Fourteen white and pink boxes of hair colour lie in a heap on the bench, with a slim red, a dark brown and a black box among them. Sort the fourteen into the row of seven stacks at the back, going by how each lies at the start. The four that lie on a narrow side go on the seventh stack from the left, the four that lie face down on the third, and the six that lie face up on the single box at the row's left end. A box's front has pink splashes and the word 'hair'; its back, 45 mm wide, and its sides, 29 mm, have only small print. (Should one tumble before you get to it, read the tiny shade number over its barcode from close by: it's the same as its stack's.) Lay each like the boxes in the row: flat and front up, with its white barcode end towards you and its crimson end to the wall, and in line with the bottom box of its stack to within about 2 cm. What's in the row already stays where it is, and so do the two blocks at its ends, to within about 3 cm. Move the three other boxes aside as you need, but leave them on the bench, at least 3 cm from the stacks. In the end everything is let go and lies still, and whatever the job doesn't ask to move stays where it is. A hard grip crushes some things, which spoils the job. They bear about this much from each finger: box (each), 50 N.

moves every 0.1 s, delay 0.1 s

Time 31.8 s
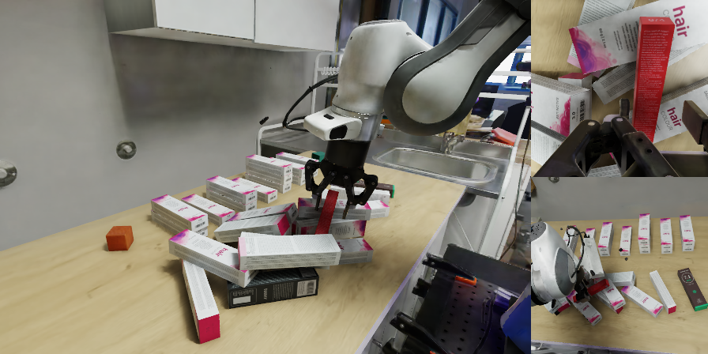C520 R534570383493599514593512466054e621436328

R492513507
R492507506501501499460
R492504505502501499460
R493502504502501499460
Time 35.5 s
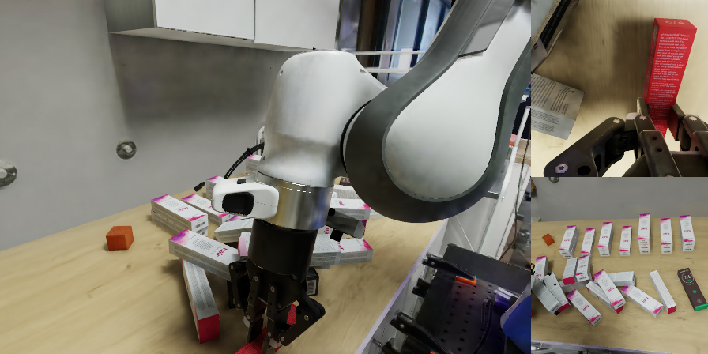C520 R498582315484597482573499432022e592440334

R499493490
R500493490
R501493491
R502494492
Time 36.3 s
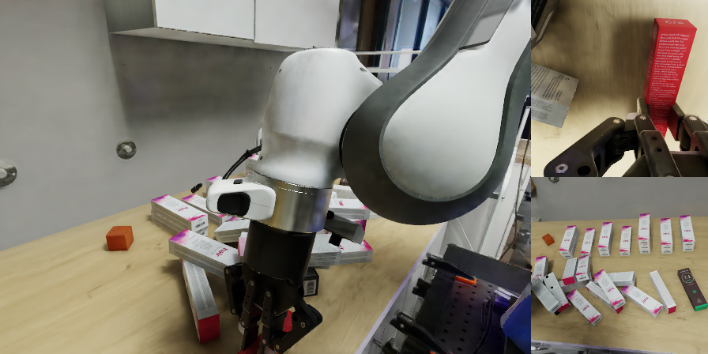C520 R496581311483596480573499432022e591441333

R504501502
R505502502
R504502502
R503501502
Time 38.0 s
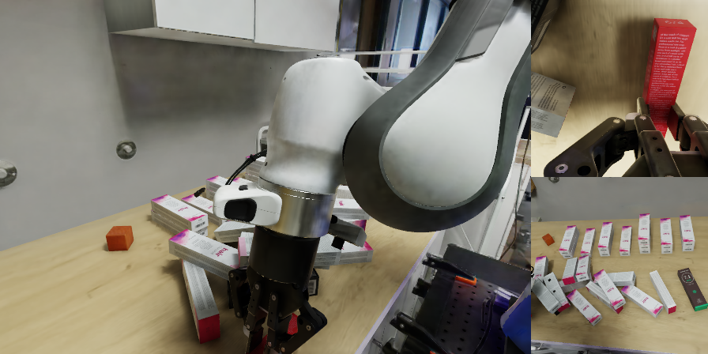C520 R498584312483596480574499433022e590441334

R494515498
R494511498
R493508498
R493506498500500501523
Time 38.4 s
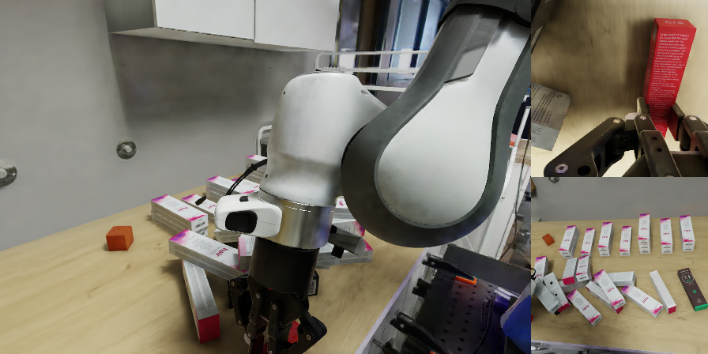C520 R498587312483596480574499433022e588442334

R493505498500500501523
R493505498500500501523
R493505498500500501515
R493505498500500501506
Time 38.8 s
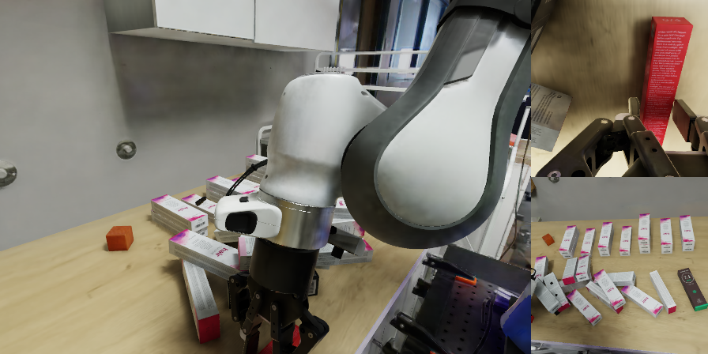C520 R498587312483596480574499432041e587442334

R494504498
R495503498
R497501498
R498500499
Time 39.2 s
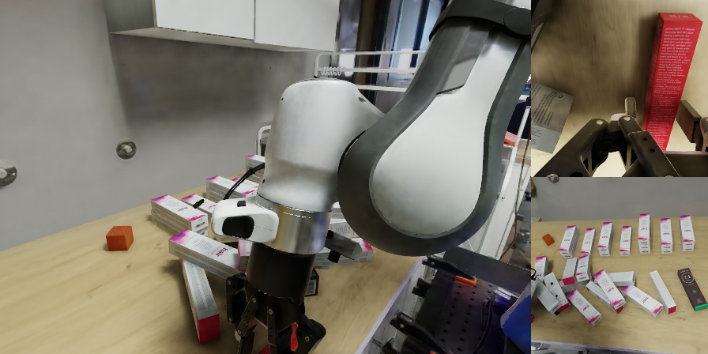C520 R497588312482596480574499433044e585443335

hold
hold
hold
R502493501
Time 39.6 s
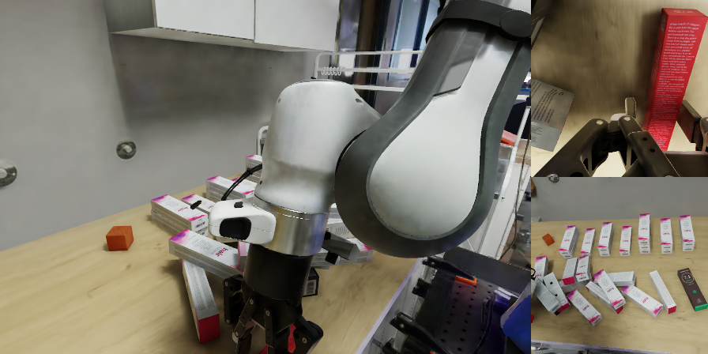C520 R496588312482596479574499433044e585443335

R503486502
R506468505
R509451508
R518432521500505498505
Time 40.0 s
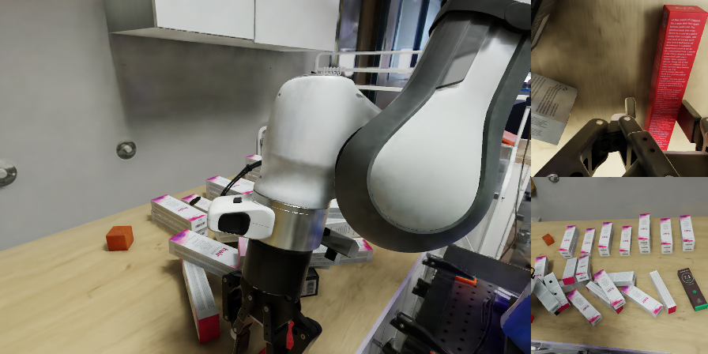C520 R495585312482596480574500433044e588442334

R526419534501511497505
R537422553502518495511
R548431566503522494508
R557449576504525492514
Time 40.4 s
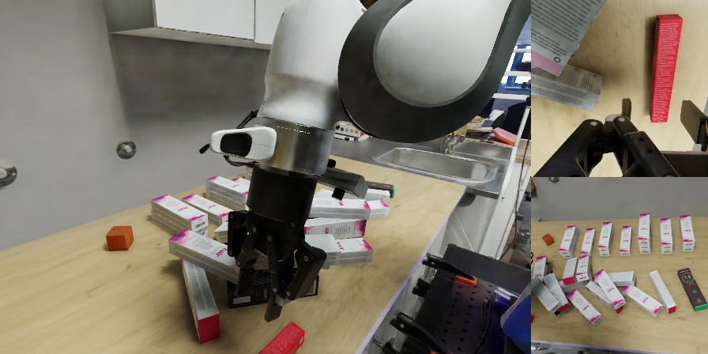C520 R498565321482597482567498426054e606437330

R561464582505526492509
R562477584506526491514
R561484584505527491508
R559489583505527491507
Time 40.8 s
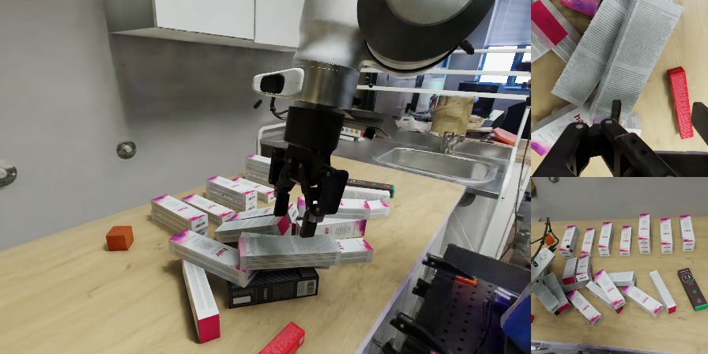C520 R511553346486598490545497411071e623437324

R558491582505527491500
R557495581504526491500
R556497580504526491500
R554506577503525492500
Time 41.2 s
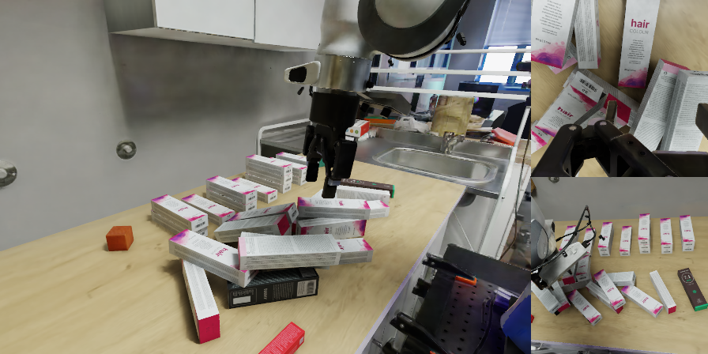C520 R525551372492600498519500402076e627437321

R551513575503523492500
R542524561502518493500
R533534549501512495500
R519534530500507497500
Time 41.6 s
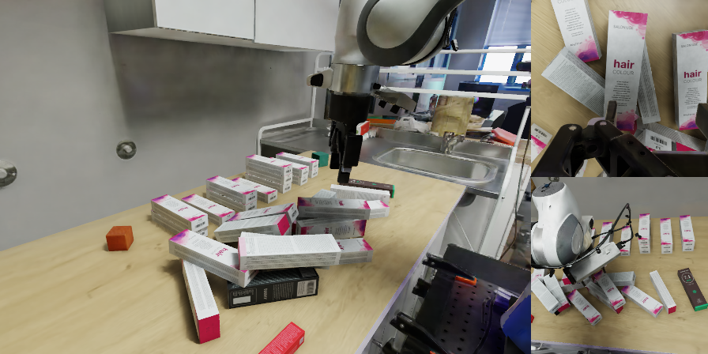C520 R540554395498600503497503400076e624437322

R510532517499504498500
R505522507
R504513502
R504505501
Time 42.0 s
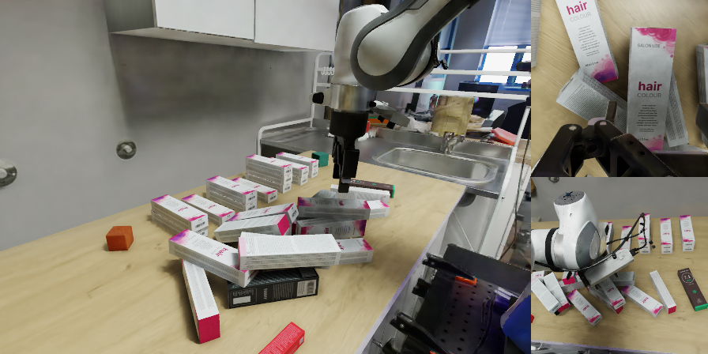C520 R542562401500600502493502400076e618436329

R504502501
R504501501
R504501501
R504501501
R503501500
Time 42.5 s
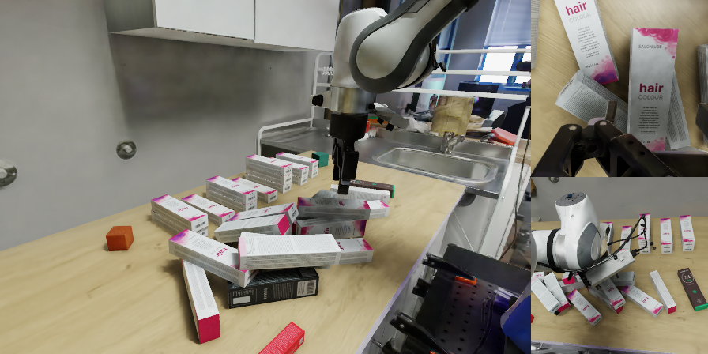C520 R543563401500600502492502400076e618436329

R502501499
R502500498
R501500498
hold
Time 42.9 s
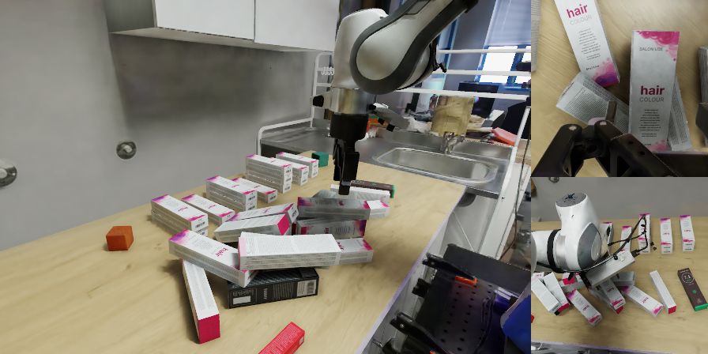C520 R543563401501600502492502400076e617436329

hold
hold
hold
hold
hold
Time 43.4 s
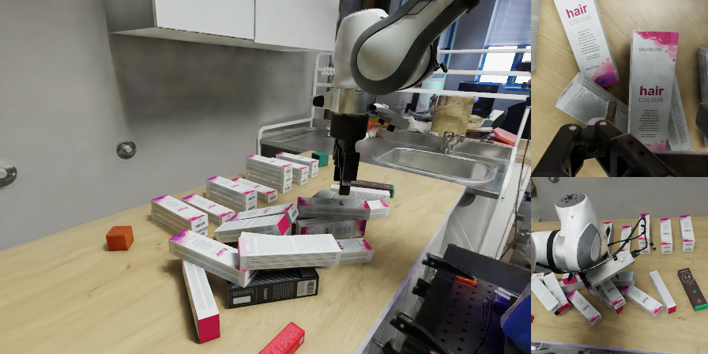C520 R543563401501600503492503400076e618436329

hold
hold
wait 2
R497507500500499500492
R493515501501499501492
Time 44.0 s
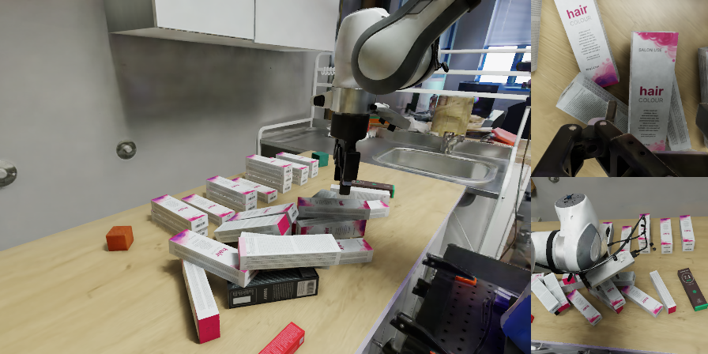C520 R543563401500600503492503400074e618436329

R492523501501500501494
R492529502
R494532503
R495532504
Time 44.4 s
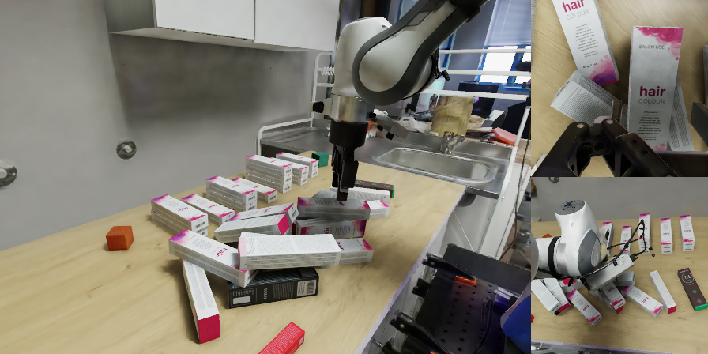C520 R542567401499600504493504400067e616436331

R496530504
R496527503
R496521503
R496516502
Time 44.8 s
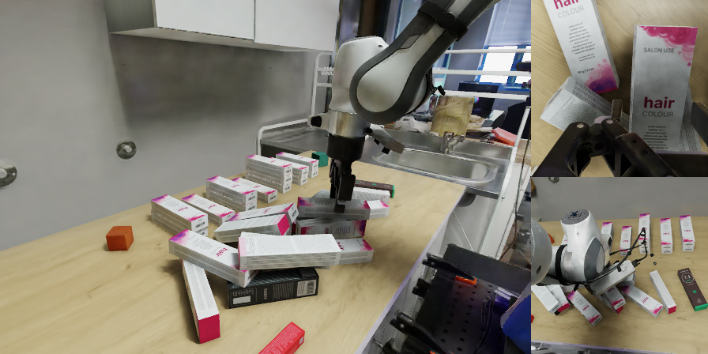C520 R542574401499600504493504400067e612436336

R497510502500501499460
R497507502501501499460
R497505502501501499460
R497504502500501500460
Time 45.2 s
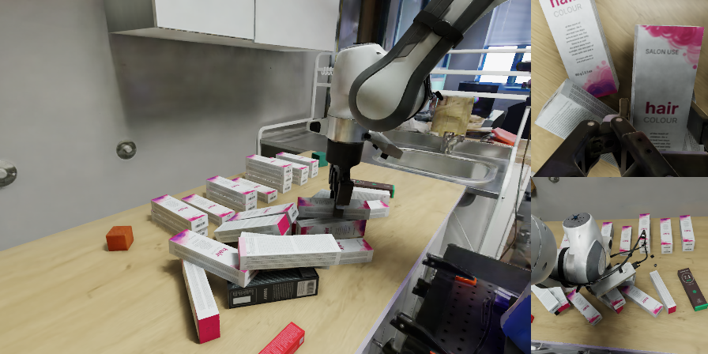C520 R542577401499600504493504400050e610436338

R497504501500501500460
R497504501500501500460
R497504501500501500460
R497504501
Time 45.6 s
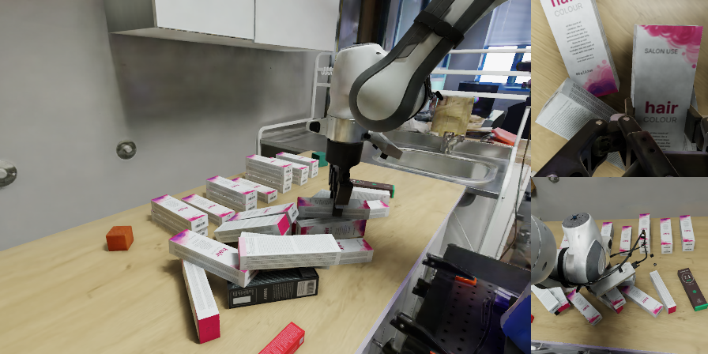C520 R542577401499600505493505400045e610436338

R498504501
R498504501
R498504501
R498498501
R498492501
R497475501
R496458501499501500490
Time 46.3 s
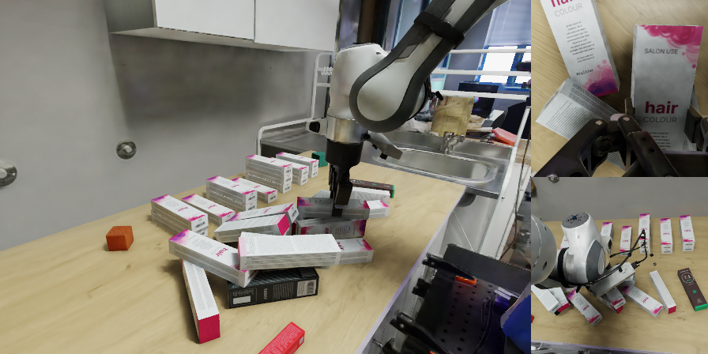C520 R541576402499600505493505400045e610436338

R489434500499505500490
R482415498498508500490
R462422494498512501490
R444436490497513501490
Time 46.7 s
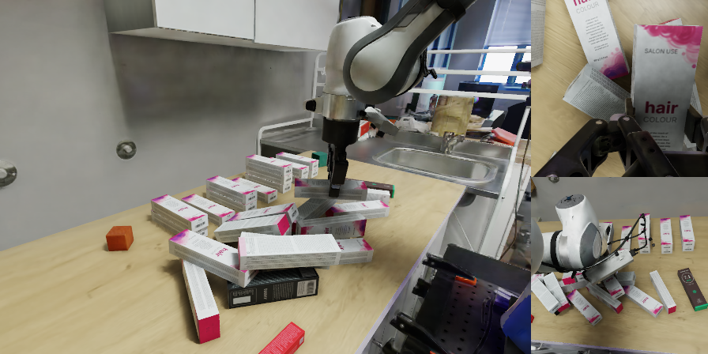C520 R538562405501600506488506401045e613436333

R424462486496515501490
R411483487494516501490
R402498490493517500490
R399506495493517499490
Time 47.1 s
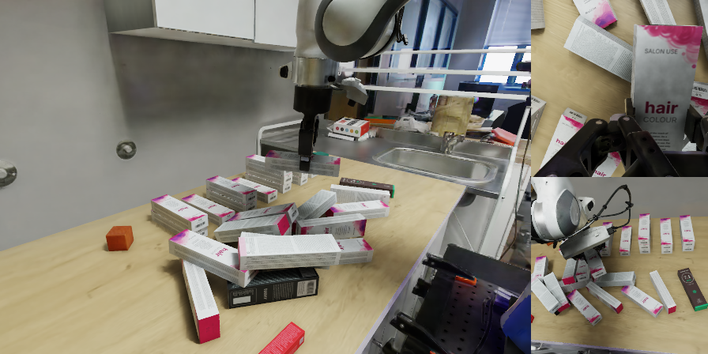C520 R519549402498600508472507404045e610437334

R398510499493518498490
R398511501493518498490
R398512501494518498490
R398513501495518498490
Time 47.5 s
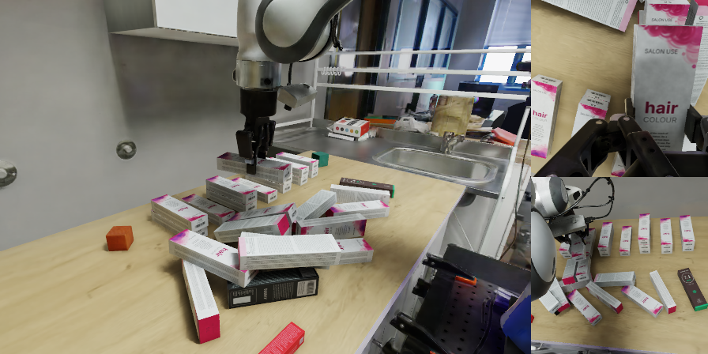C520 R491552401497600504455503410045e594442351

R399516500496517497490
R401520500496516497490
R416527501497512497490
R430534503498508497490
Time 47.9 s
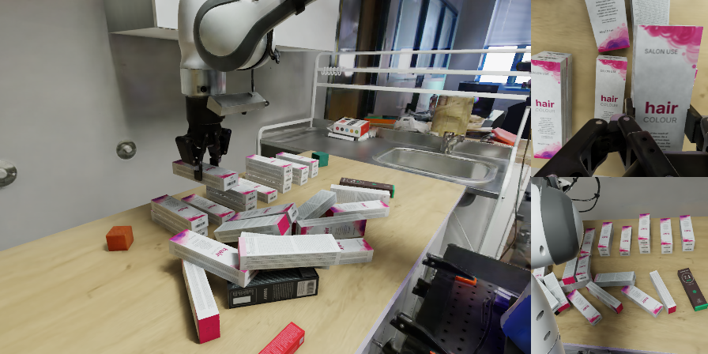C520 R464557400497600501441499419045e576455363

R454532503499504496490
R472526502499502496490
R485513501500501496490
R493501500500500496490
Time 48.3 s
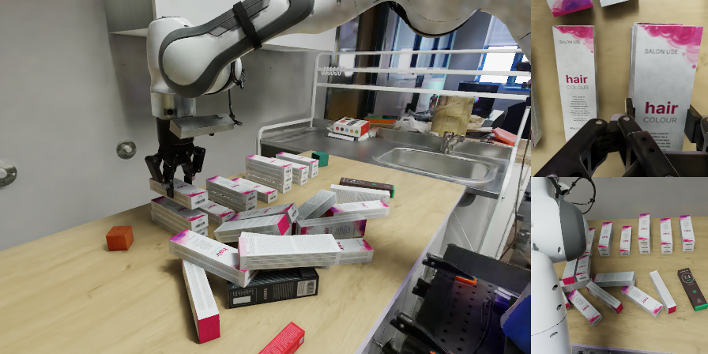C520 R450568401497600499436497423045e563468368

R497494499501499497490
R499492497501499497490
R500493495501498497490
R501494495501498496490
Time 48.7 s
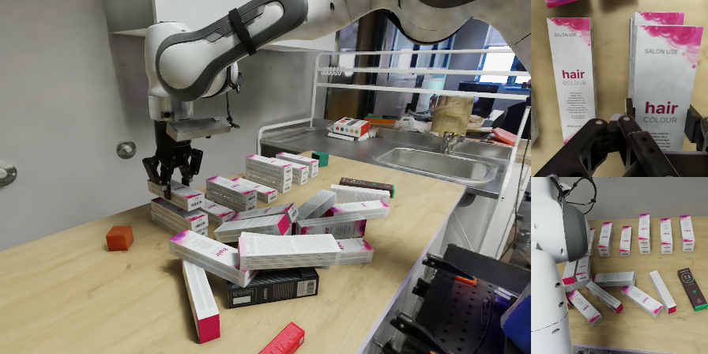C520 R448569402497600498435497424045e561471369

R501496495501498497490
R500497497
hold
hold
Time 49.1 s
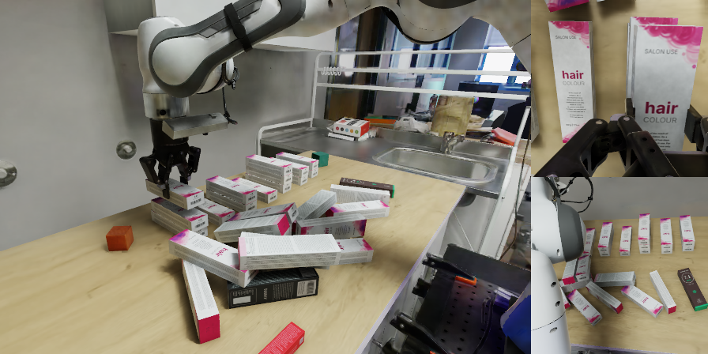C520 R448567401499600500436499423045e560471367

R501501502
hold
hold
hold
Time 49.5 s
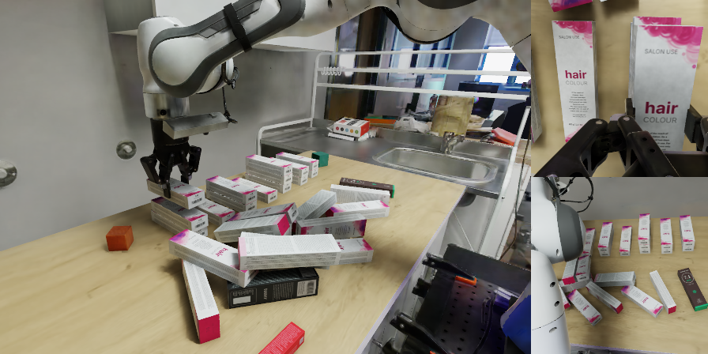C520 R449567401500600500436500423045e560471367

hold
hold
hold
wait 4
R500504498
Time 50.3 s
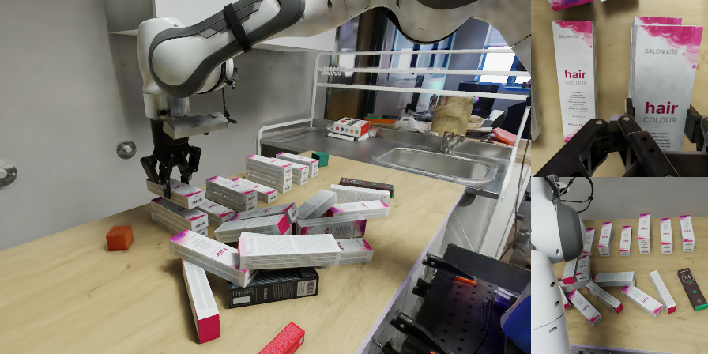C520 R449567401500600500437500423045e560471367

R501508498
R501512498
R501515498
R500515499
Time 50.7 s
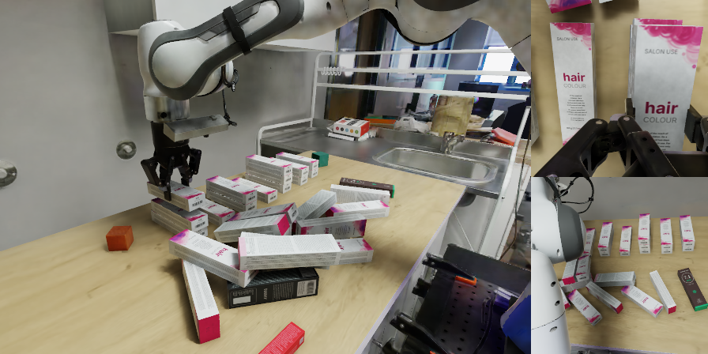C520 R449569401501600499437500423045e560472367

R500514499
R500511500
R501508500
R501505501
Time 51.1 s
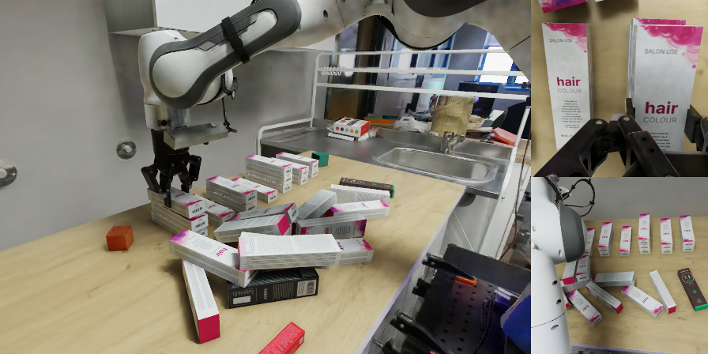C520 R449573400501600498437499423045e559473368

R502504500
R502504500501501501520
R502504500501501501520
R502504500501501501520
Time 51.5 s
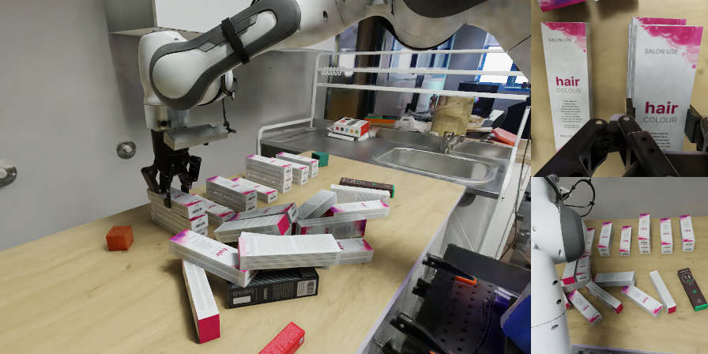C520 R449573400500600498437499423048e559473368

R502503500501501501514
R502503500501501500506
R503502500
R503500500
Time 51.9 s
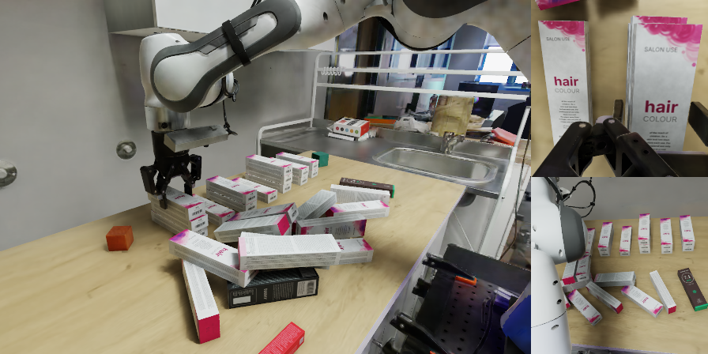C520 R448574400500600498437499423065e559473368

R502499501
R502498501
R502498501
R502498501
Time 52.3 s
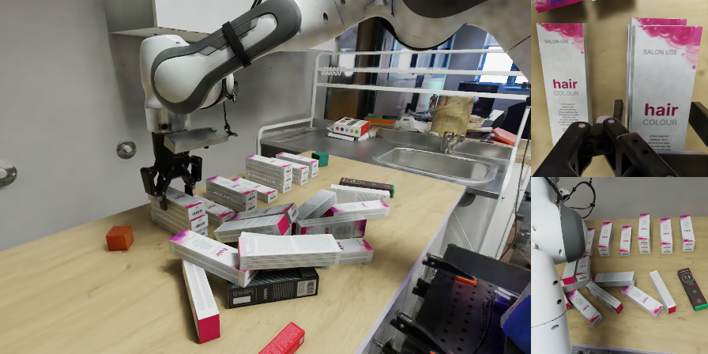C520 R449574400500600498436498423065e559473368

R502498501
R502492501
R502486501
R504475501
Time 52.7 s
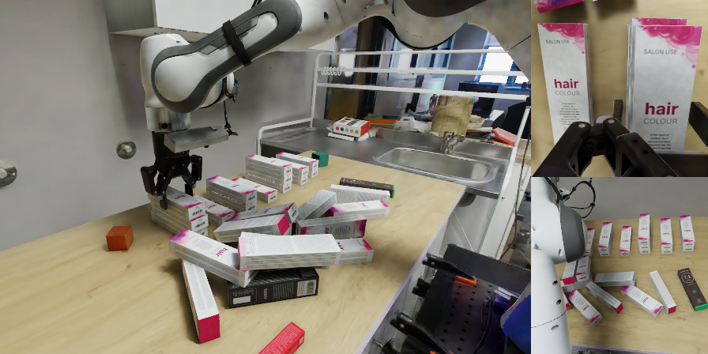C520 R449574400499600499436499423065e559473368

R507466501
R527468504498505498500
R544473507495510498500
R564484510489523497500
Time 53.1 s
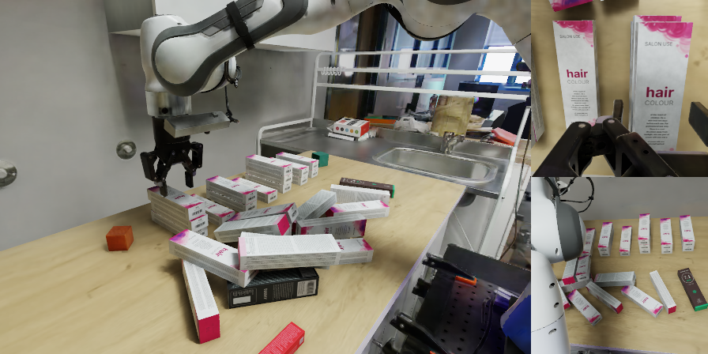C520 R450565402498600500434499425065e563468367

R577491511484534496500
R583496510481542496506
R584498509479546497506
R582499507479548497507
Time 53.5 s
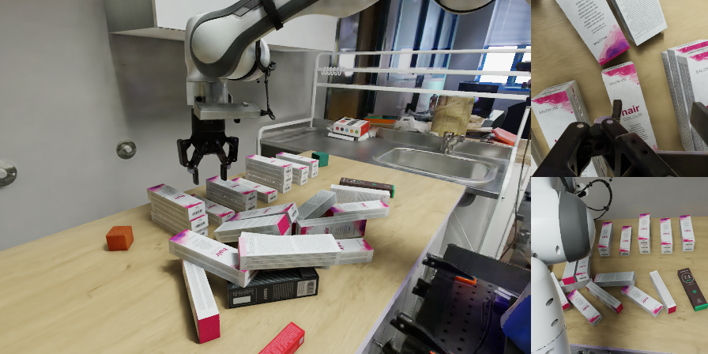C520 R470563408499599486413493451069e574459368

R579499506480549497500
R576500506480550498500
R574500505481550498500
R573501506481550498500
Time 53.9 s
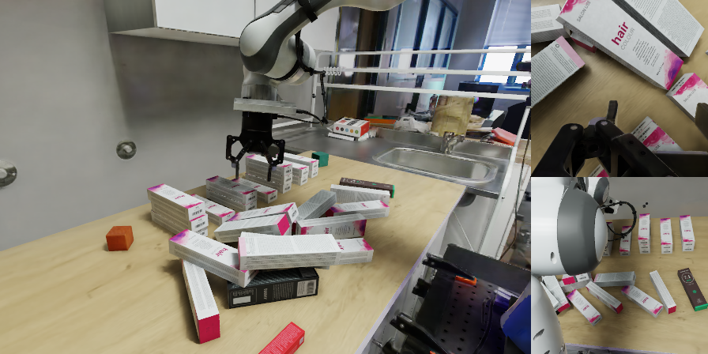C520 R495564413492594468400492502074e587451368

R571501506481550498500
R566501506482546499500
R562502506484543499500
R553504504488533499500
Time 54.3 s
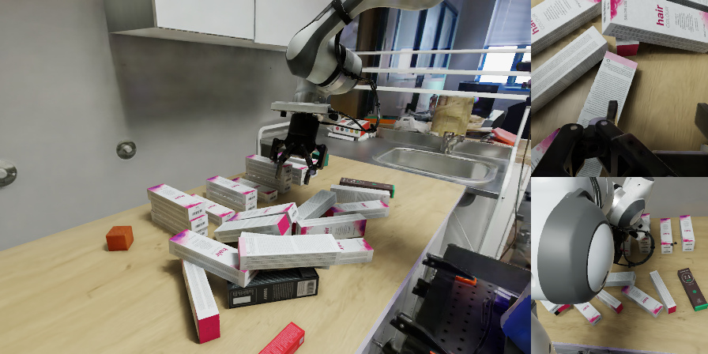C520 R519567417476588458414500550074e597445365

R545505502491524500500
R527506498495515501500
R513507496497508502500
R500503496499504502500
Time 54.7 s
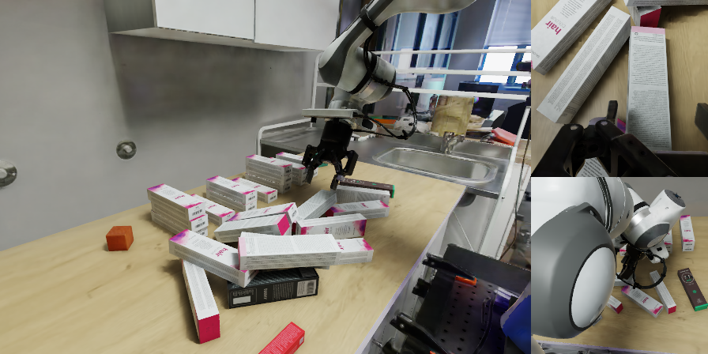C520 R536570418467584457429508570074e603443363

R493499498
R490495501
R489493502500500503500
R488493502500500503500
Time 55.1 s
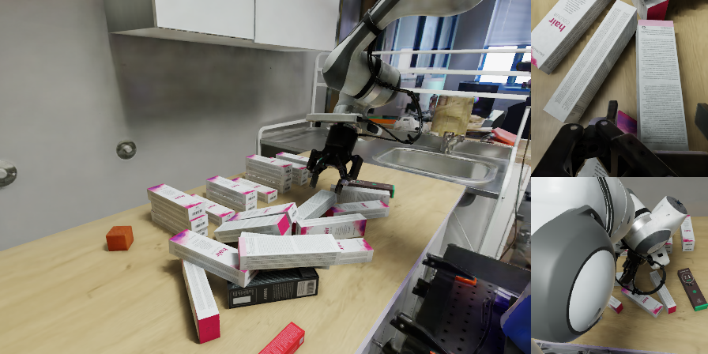C520 R538572417467584457431509571074e604443363

R490494502
R492496502
R494498502
R496499503
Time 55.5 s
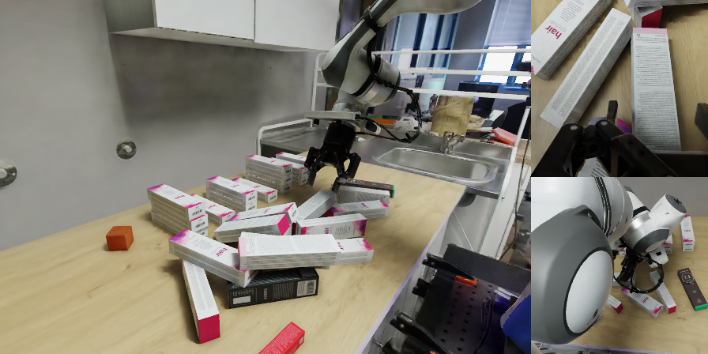C520 R536571417465584458431508572074e604442362

R498500502
R499501501
R500502500
R500502500
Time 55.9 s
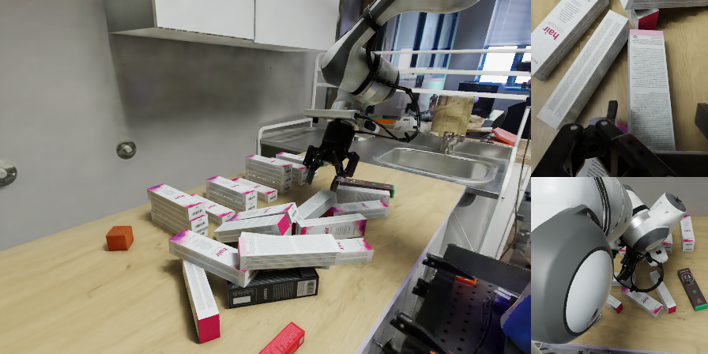C520 R535570418465584458430507572074e604442362

R500502500
hold
hold
hold
hold
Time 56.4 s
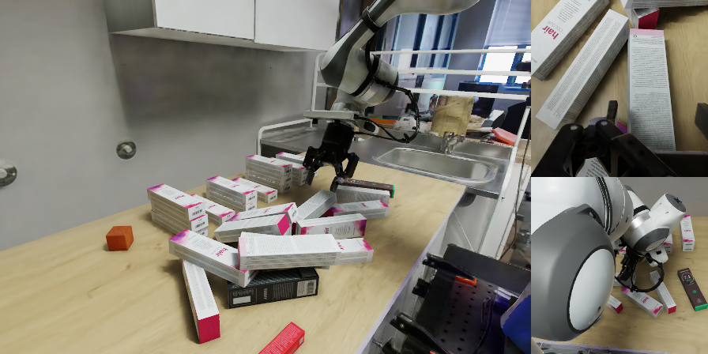C520 R535571418465583458430507571074e604443363

hold
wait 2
R498506497499500499500
R495512495499501498500
R491519491
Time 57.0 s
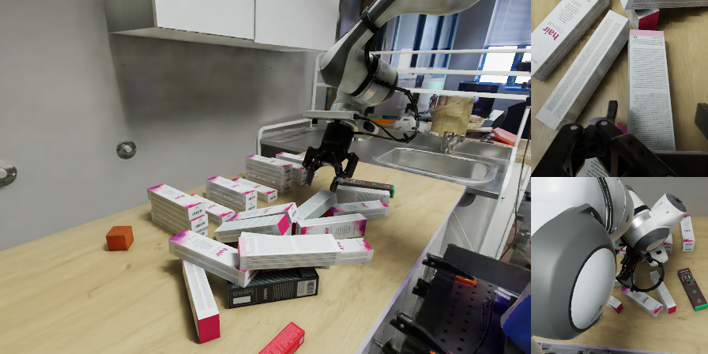C520 R535571417465583457430508571074e603443363

R488524489498501497500
R487526489
R486527489
R487524491502502498500
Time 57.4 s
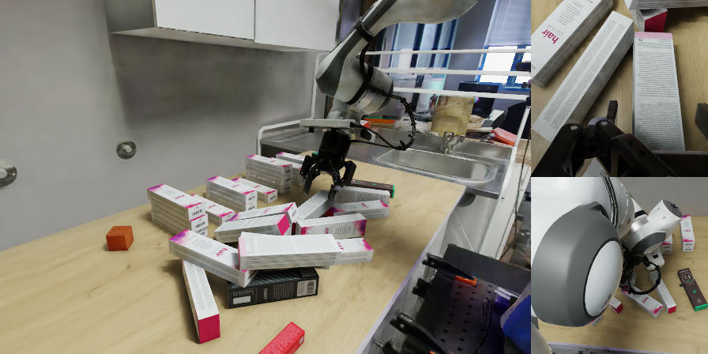C520 R533576414466582454430511570074e601445366

R489522492502502499500
R492517494503502499500
R495513495503501499500
R498509496503501499460
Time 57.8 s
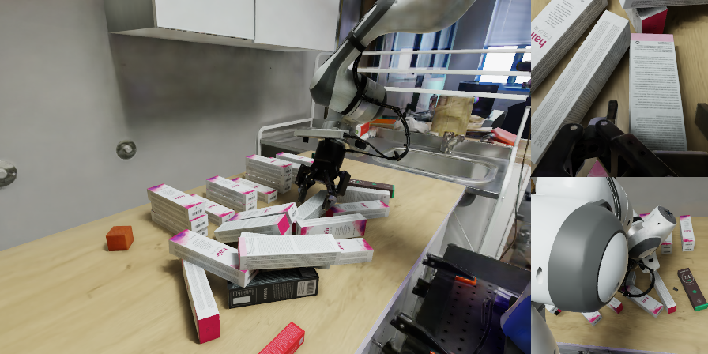C520 R530582412466582453431511571074e599446369

R499506497503501499460
R499505497503501499460
R500504497503500499460
R500504497503500499460
